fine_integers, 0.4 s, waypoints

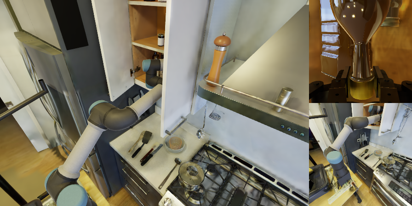R 917 50 754, 83 -56 -5, 56 83 0, 27. Camera 26 -485 1154, 59 56 -58, 68 -73 0
91739,4981,75415,4766,15722,-4586,2669

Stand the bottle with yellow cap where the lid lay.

91672,5032,76379,4762,15720,-4600,0
